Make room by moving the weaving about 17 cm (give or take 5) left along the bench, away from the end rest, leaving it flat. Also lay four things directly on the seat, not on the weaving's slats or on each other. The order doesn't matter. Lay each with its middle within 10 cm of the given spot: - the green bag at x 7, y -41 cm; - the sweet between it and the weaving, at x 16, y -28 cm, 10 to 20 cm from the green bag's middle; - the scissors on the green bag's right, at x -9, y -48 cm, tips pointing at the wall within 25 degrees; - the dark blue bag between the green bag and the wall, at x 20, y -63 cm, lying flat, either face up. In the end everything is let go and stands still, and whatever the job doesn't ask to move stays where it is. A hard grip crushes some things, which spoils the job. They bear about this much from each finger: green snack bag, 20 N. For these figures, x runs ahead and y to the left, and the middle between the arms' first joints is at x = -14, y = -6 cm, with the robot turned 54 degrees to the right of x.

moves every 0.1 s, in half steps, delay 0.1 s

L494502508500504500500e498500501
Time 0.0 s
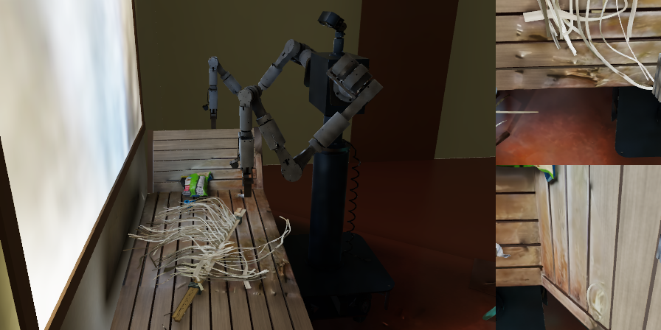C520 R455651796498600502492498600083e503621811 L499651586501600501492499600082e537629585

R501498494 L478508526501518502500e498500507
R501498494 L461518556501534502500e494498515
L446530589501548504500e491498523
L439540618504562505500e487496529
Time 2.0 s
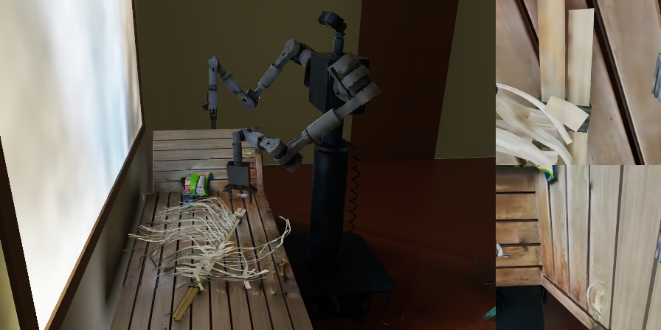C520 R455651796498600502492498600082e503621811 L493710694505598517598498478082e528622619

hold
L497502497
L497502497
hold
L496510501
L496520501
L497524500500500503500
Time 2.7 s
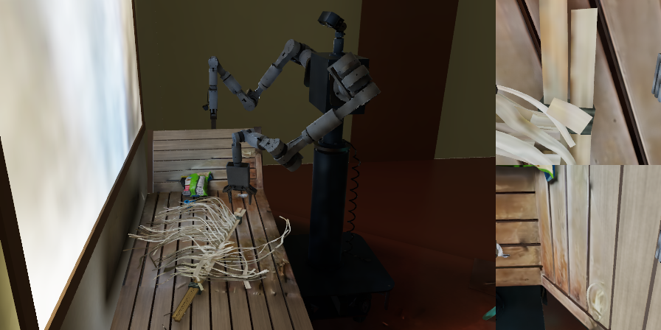C520 R455651796498600502492498600082e503621811 L492712694505598517597499478082e527622619

L497524503e487488500
L498524501500502500500e481482503
L492522496
L493522501
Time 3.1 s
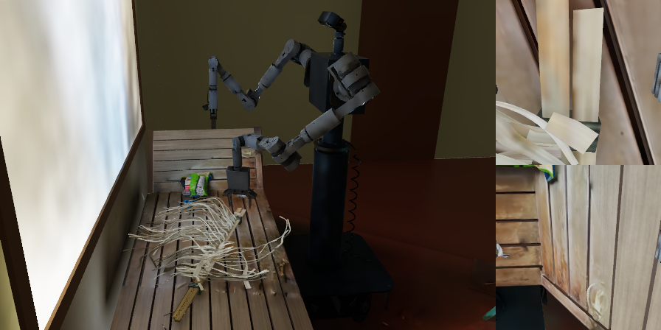C520 R455651796498600502492498600082e503621811 L491717695504598517597500477082e527621620

L496522501498502501500
L497520503
L498518501e488486507
L498514501e483484501
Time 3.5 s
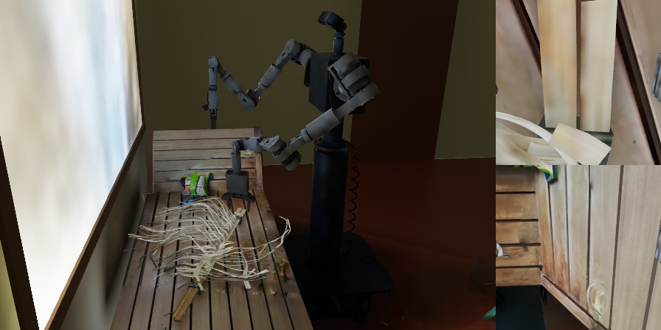C520 R455651796498600502492498600082e503621811 L491721695504598517597500476082e527621623

L492510494
L496504498500502500460
L500502500500502500460
L500500500500500500460
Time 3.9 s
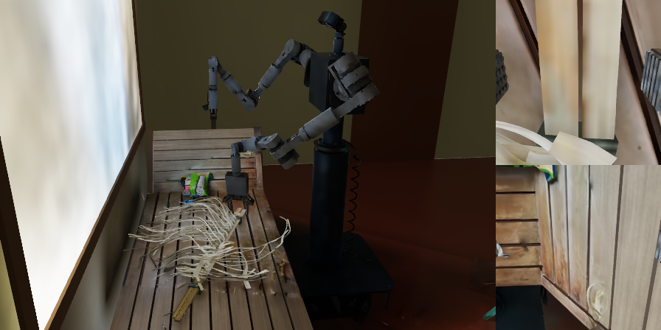C520 R455651796498600502492498600082e503621811 L490723695504598517597500476063e525619623

L500500500500500500460
L499500498500500500460
L499500498500500500460
L499500498500500500460
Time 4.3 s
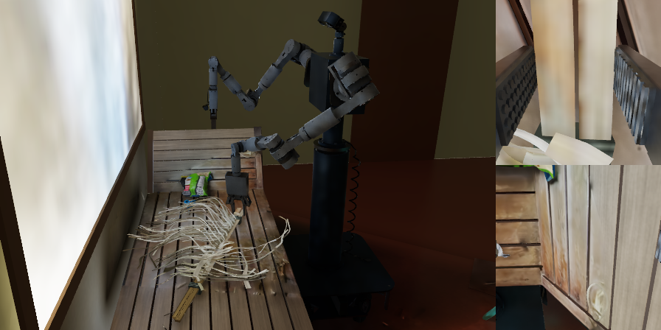C520 R455651796498600502492498600082e503621811 L490723695504598517597500475043e525619623

L501500489
L502500477
L501502470
L503502469e485494460
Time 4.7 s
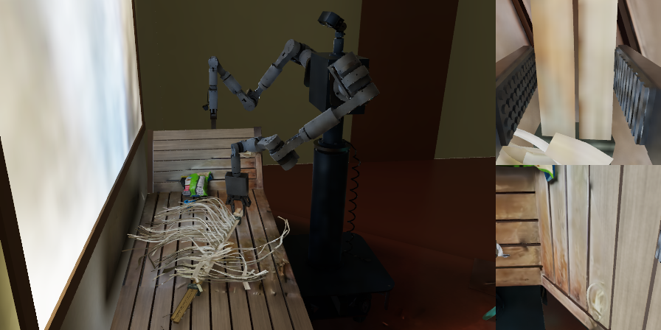C520 R455651796498600502492498600082e503621811 L490723692504598517597500475043e524619619

L503502469e485492460
L500500466
L501500470
L503502472
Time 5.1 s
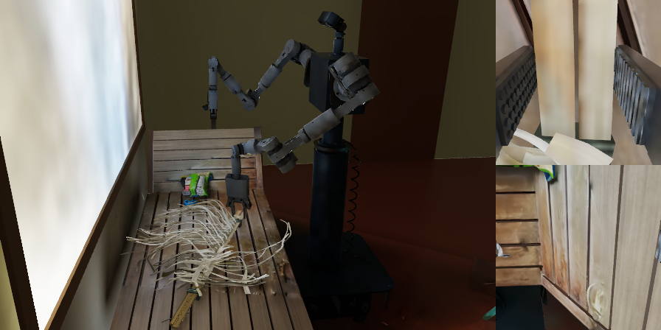C520 R455651796498600502492498600082e503621811 L491723686504598517597500475043e523619612

L501500470
L503500469
L503500469e492492465
L503502469e490490466
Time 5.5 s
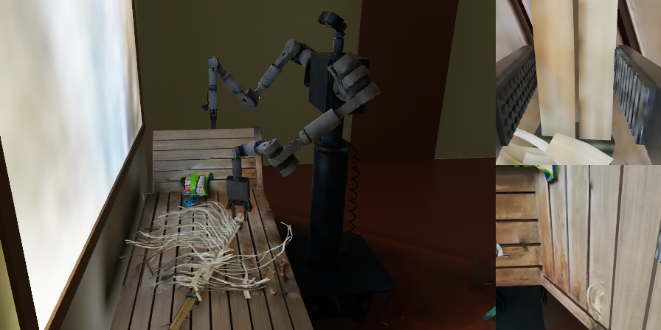C520 R455651796498600502492498600082e503621811 L492723681504598517597500475043e523619606

L499502467
L500500469
L501500470
L503502472
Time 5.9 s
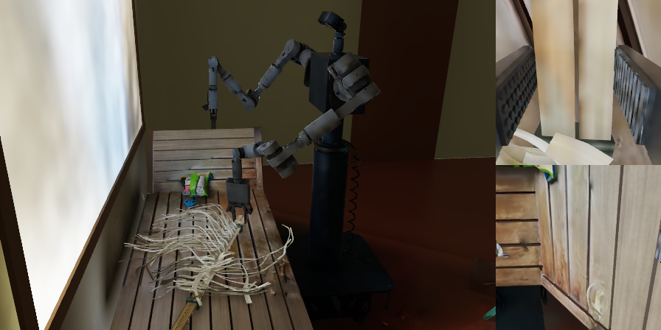C520 R455651796498600502492498600082e503621811 L492723675504598517597500475043e522618600

L503500469
L503500469
L501500470
L501500470
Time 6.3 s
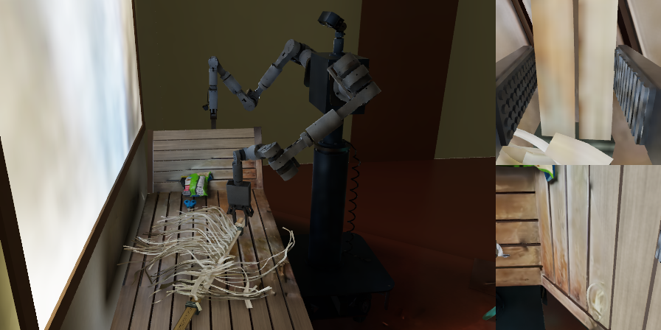C520 R455651796498600502492498600082e503621811 L493723669504598517597500475043e523618594

L501502470
L504502471
L504500471
L503500469
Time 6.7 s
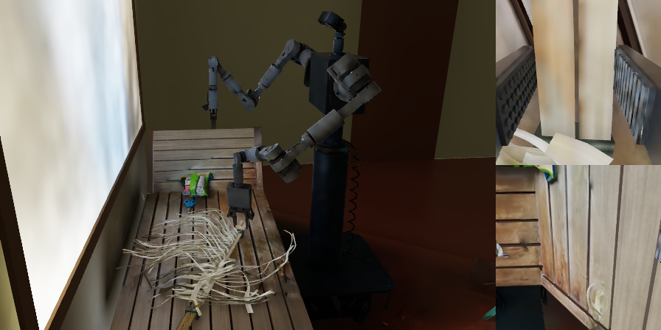C520 R455651796498600502492498600082e503621811 L493723663504599517597500475043e524618589

L501500470
L501500470
L503500469
L501502470
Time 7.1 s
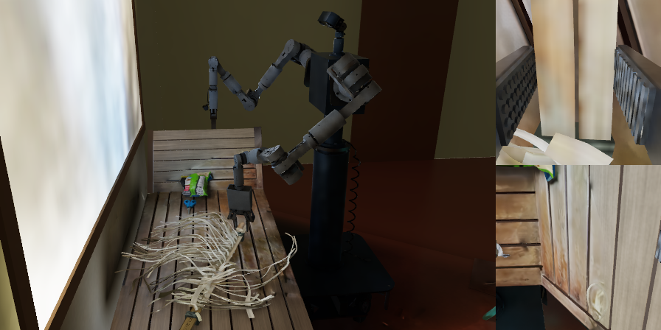C520 R455651796498600502492498600082e503621811 L494723657504599517597500475043e525617584

L501502479
L501500486
L501500492500500500529
L499500496500500500529
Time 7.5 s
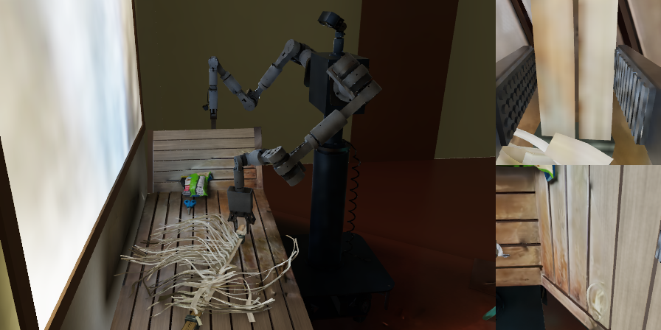C520 R455651796498600502492498600082e503621811 L494723653504599517597500475043e526617580

L500500500500500500528
L500500500500500500511
hold
hold
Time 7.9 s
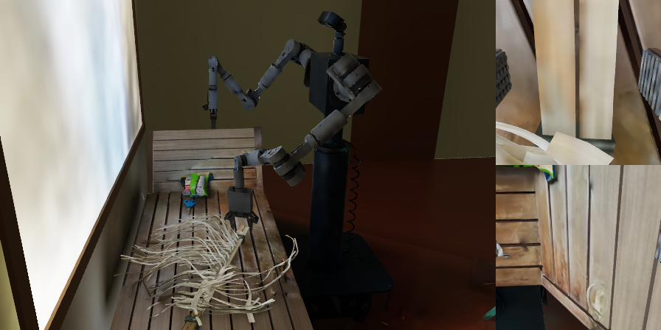C520 R455651796498600502492498600082e503621811 L494723653504599516597500475071e526617579

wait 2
L499460493
L497420487
L495414460
L500424435
L503426422
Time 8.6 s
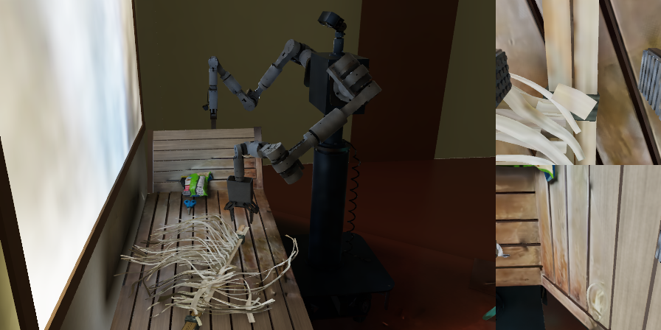C520 R455651796498600502492498600082e503621811 L494709647504598517597500474071e525611571

L504426424
L504426424
L504426424
L504426424
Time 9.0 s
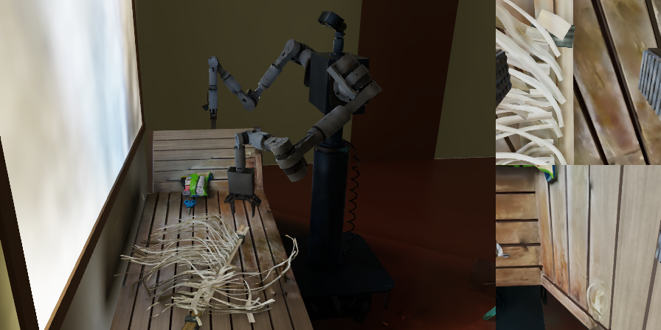C520 R455651796498600502492498600082e503621811 L496693631504598517597500475071e528601555

L504426424
L500456456
L497488487
hold
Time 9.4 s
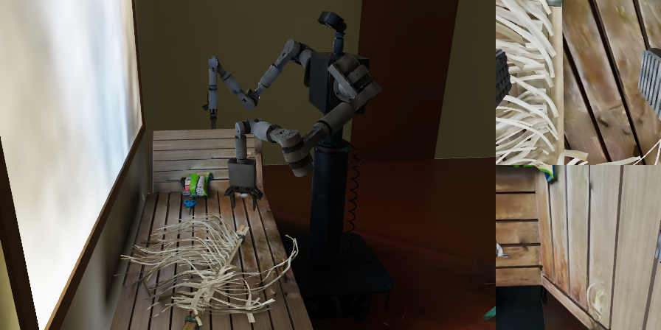C520 R455651796498600502492498600082e503621811 L497682620504599517597500475071e531593544

hold
R502508496502498499500e503502497
R505528481502494496500e508508491
R512554459505488491500e515516480
R523578440507482486500e521522469
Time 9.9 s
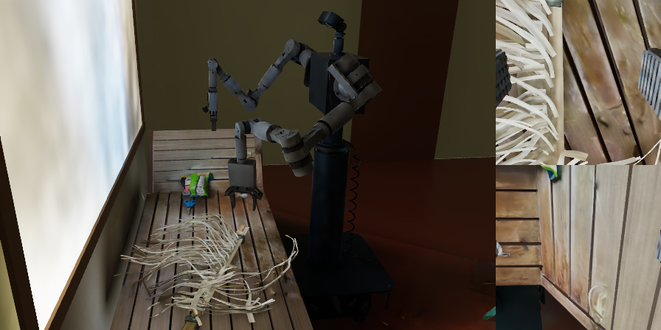C520 R456655793500600503488497599082e504622809 L497682620504599517597500475071e531593544

R535596424508476485500e528526461
R548612414513472484500e534528456
R561620405513468484500e536528452
R574622405514464486500e540528451
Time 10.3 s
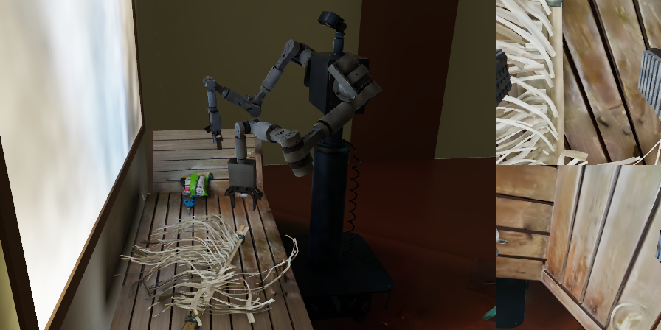C520 R463676776509599512470491595082e510628802 L497682620504599517597500475071e531593544

R584620407514462488500e541526453
R589612413511462491500e540522454
R589600423511464494500e538518458
R581584435510468497500e533514462
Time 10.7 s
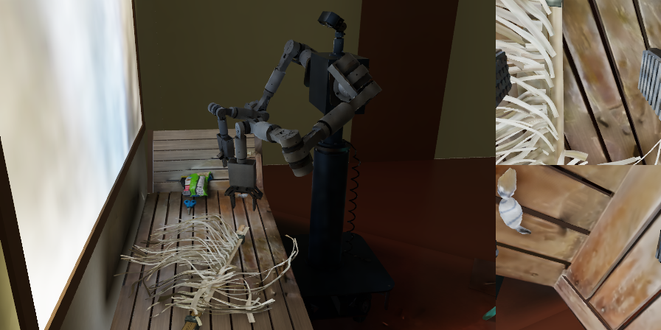C520 R483703756510596525442485580082e519633791 L497682620504599517597500475071e531593544

R569566448507472496500e527510467
R553548464504478499500e522508476
R532528479503486500500e514504488
R514510491e505502493
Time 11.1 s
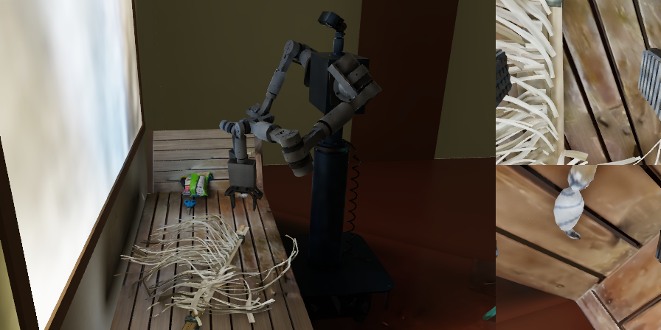C520 R493713748507595530430483570082e523635786 L497682620504599517597500475071e531593544

hold
hold
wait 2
R500510503500502500471
R501518507500504500471
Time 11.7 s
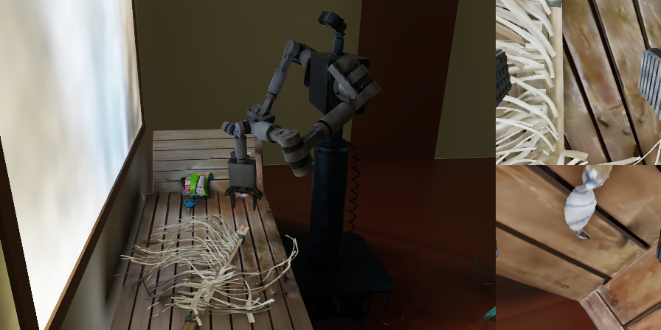C520 R494715747507595530430483569075e524635786 L497682620504599517597500475071e531593544

R501520510500504500479
R502522509500504500500
R502522509500506500508e490496513
R502522509e486494514
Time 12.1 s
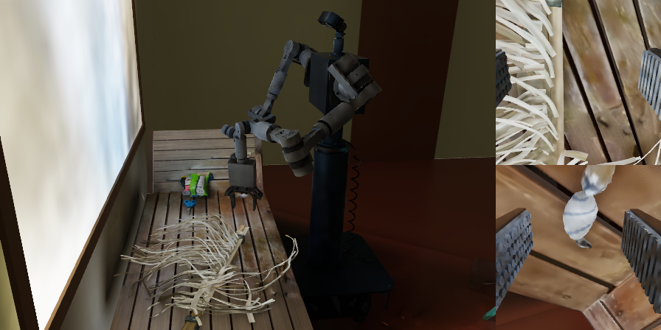C520 R495720749508595530433483572052e525635787 L497682620504599517597500475071e531593544

R497522513500504500500
R501522510
R502518509500504500500
R502516506
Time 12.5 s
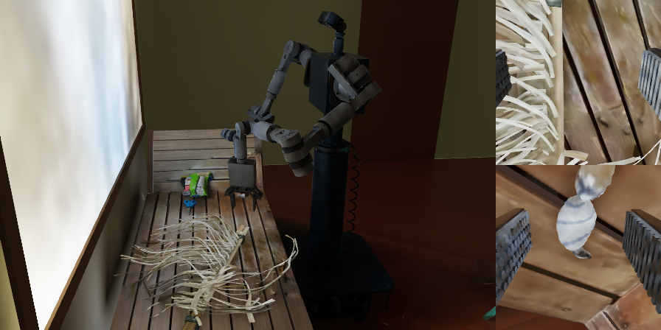C520 R494723750508595530434483573052e524635788 L497682620504599517597500475071e531593544

R501512504502502499500
R501510504e487494506
R501506502500502500468e488494507
R497500503501500502468
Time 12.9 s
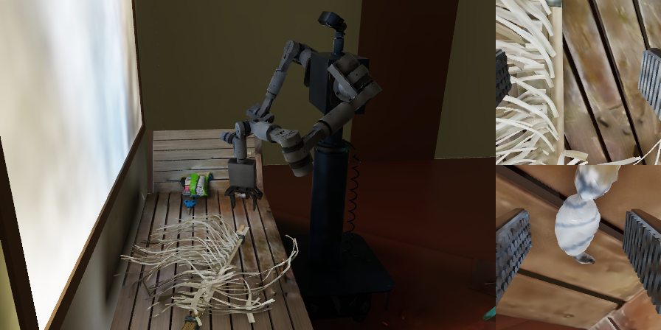C520 R495726752510595530435483574048e523635789 L497682620504599517597500475071e531593544

R498500501500500500478
R500500500500500500495
R500500500500500500495
R500500500500500500494
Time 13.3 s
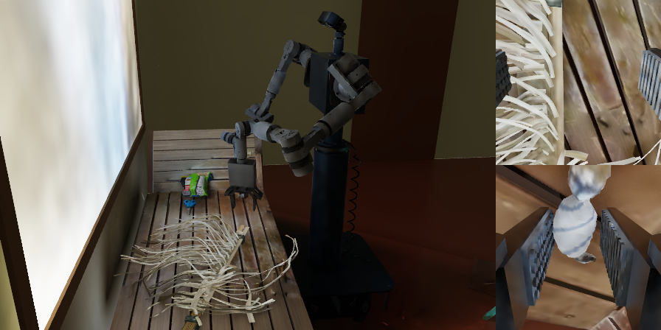C520 R495726751510595530435483574027e523635789 L497682620504599517597500475071e531593544

R500480500500500500504
R500460500
R499454477494488505500
R500454456486476509500
R501472470491484505500
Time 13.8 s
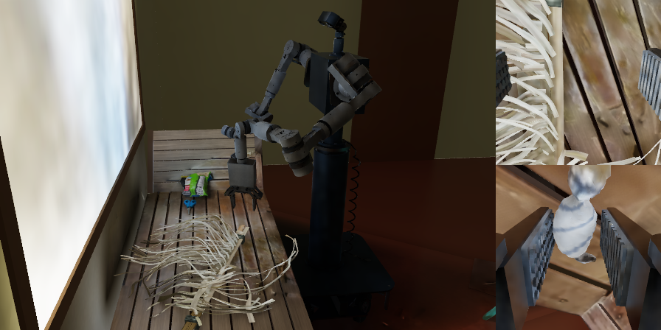C520 R494717747504596526430484569027e522634791 L497682620504599517597500475071e531593544

R499494493
hold
hold
hold
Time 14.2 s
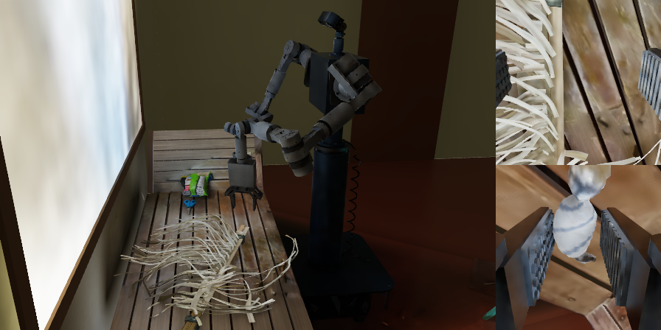C520 R495716746504597525429485568027e522634791 L497682620504599517597500475071e531593544

hold
R499502480497496500500e498498491
R495508429488482505500e493492470
R494510367479466509500e486484446
R501508323475454513500e484474425
R508500301472448516500e485468413
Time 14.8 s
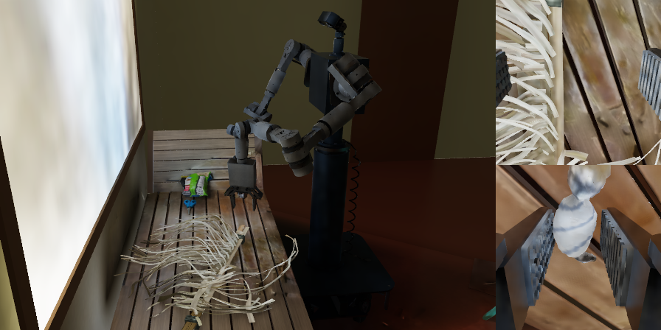C520 R493719722492599512416487553027e520631782 L497682620504599517597500475071e531593544

R518492300473446517500e490464412
R522486323476450518500e493464420
R523484361482460515500e494468437
R515490418489476509500e498478460
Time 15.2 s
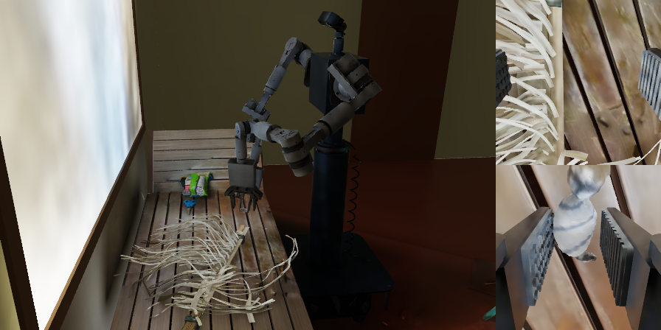C520 R497717687481598490404484525026e518626768 L497682620504599517597500475071e531593544

R507496468497492503500e500492484
R502498496
hold
hold
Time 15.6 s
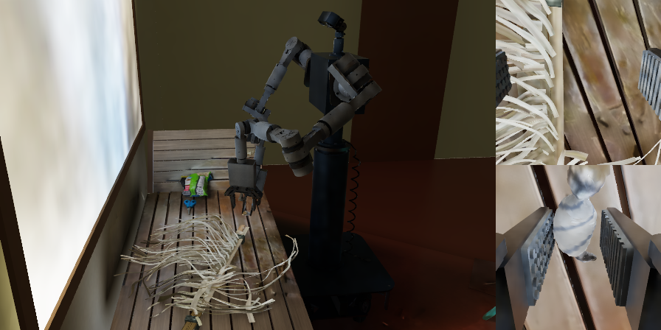C520 R499716680480597486403483519026e518623763 L497682620504599517597500475071e531593544

hold
R500510500
R500520500
R498524501
R500524500
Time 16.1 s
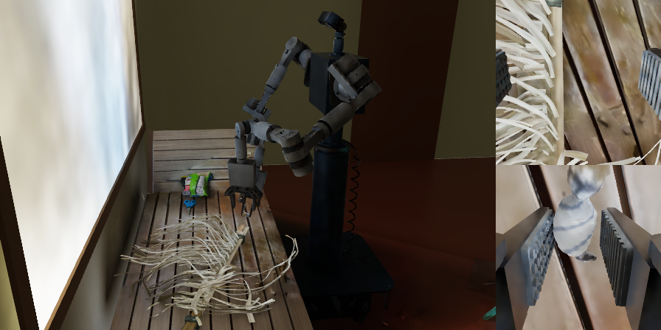C520 R498718680480597487403483519026e518623763 L497682620504599517597500475071e531593544

R501520502e492492496
R501516502e490490498
R496512501
R500510500
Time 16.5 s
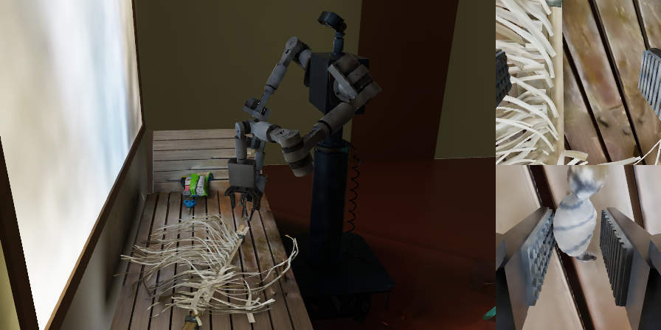C520 R498723680480597487403483519026e518623762 L497682620504599517597500475071e531593544

R502506499498498501519
R500502500498498501519
R500500500500500500516
hold
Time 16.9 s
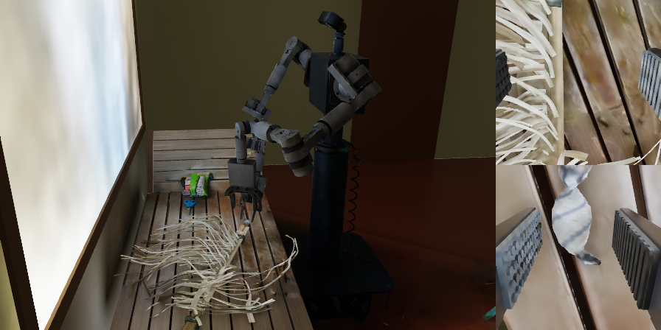C520 R499723680480597486403483518042e518623762 L497682620504599517597500475071e531593544

hold
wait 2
R507468505
R513438510
R494438524505496512537e466482518
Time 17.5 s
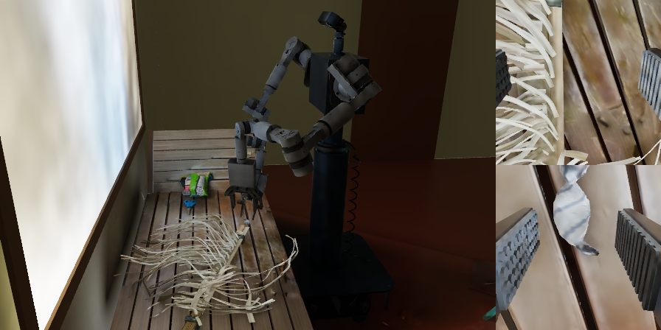C520 R500717681480597486403482518044e516622764 L497682620504599517597500475071e531593544

R476450540510492525537e465478511
R482472525507494518528
R495492504501498504509
hold
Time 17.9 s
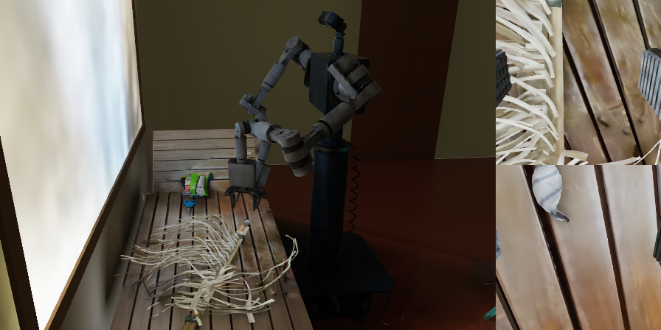C520 R498711686470595489405472514080e512620766 L497682620504599517597500475071e531593544

hold
R484506521504500505500e495500507
R442522577514498520500e484502531
R394534645523496540500e471502563
R365530701529492554500e462500592
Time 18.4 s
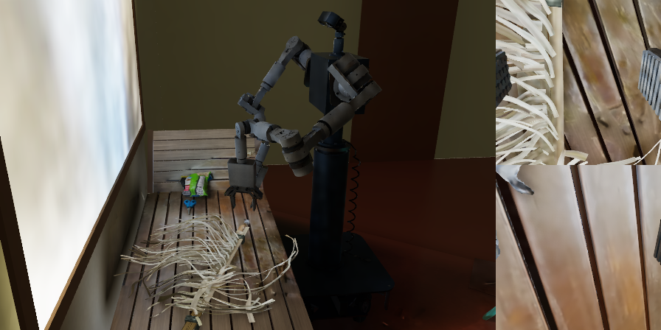C520 R489713697460591495409460511081e510620772 L497682620504599517597500475071e531593544

R356512727533486558500e459494610
R368492729533482558500e464488616
R396476709528478552500e470482614
R428470677522476542500e475478601
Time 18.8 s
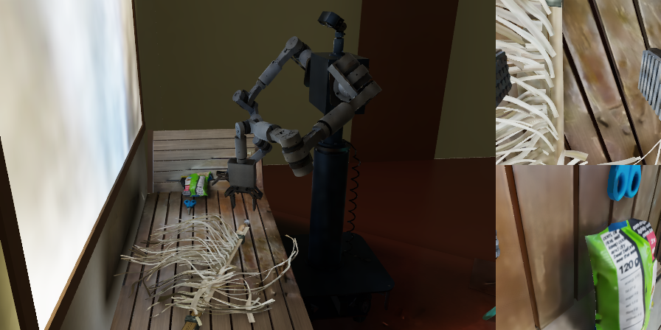C520 R460714742425566506434426490081e502618793 L497682620504599517597500475071e531593544

R457472632516480528500e483478579
R479480578510488515500e491486549
R494492531505496506500e497494518
R499498506
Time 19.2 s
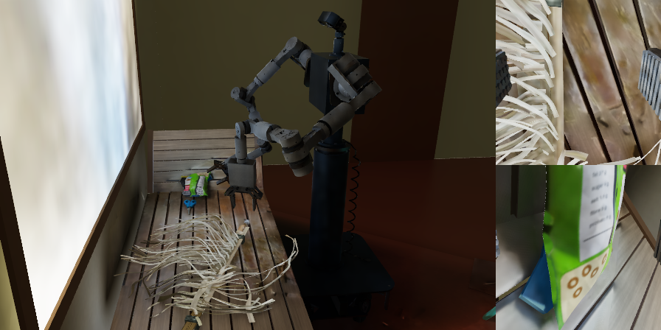C520 R452709766414550503451417475081e499614808 L497682620504599517597500475071e531593544

hold
hold
hold
R490506501
R482512500
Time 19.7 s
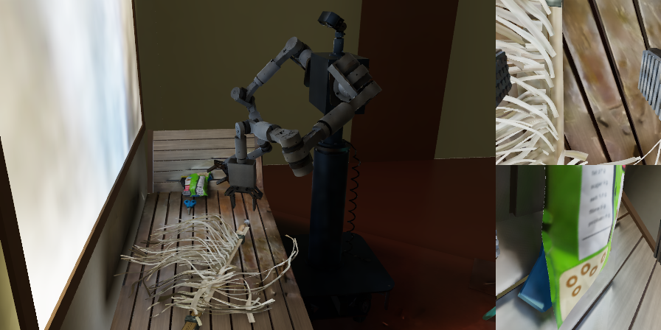C520 R451709766414550503451417474081e499614808 L497682620504599517597500475071e531593544

R477512501
R479510499
R480510501
R480512501497498500500
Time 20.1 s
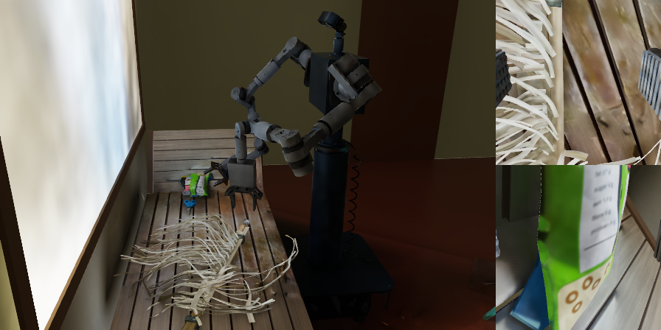C520 R447712767414550503451417474081e499615807 L497682620504599517597500475071e531593544

R478512502
R478510502
R477510501
R477512501
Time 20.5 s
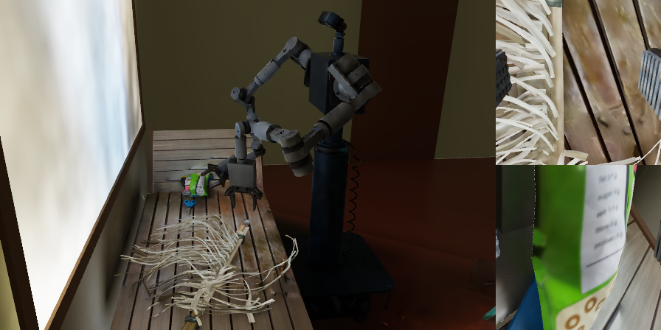C520 R442715767414550501451417475081e499615807 L497682620504599517597500475071e531593544

R480510501
R484508500
R489506499
R490506501
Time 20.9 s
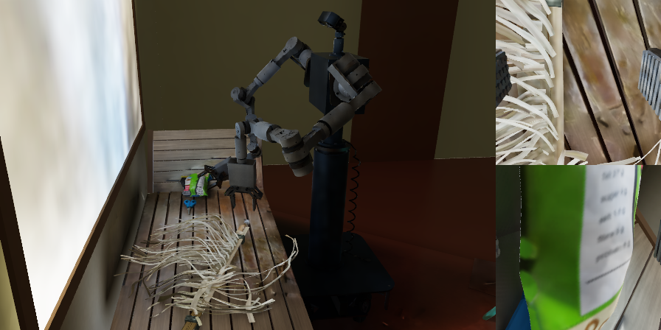C520 R439716767414550501451417475081e499615806 L497682620504599517597500475071e531593544

R496504501500500500495
R498500501500500500495
R500500500500500500495
R500500500500500500495
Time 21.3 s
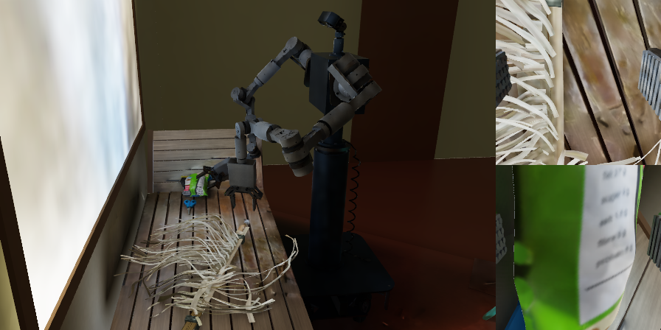C520 R438717767413550502451417475075e499615806 L497682620504599517597500475071e531593544

R500500500500500500495
R499500498500500500495
R502500499500500500495
R500500500500500500495
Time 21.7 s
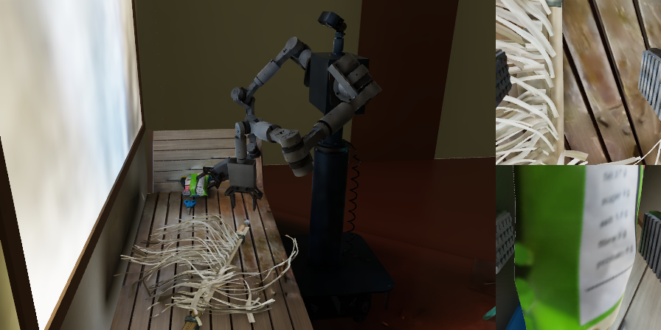C520 R438717767414550501451417475068e499615806 L497682620504599517597500475071e531593544

R500500500500500500495
R500500500500500500495
R500500500500500500495
R500500500500500500495
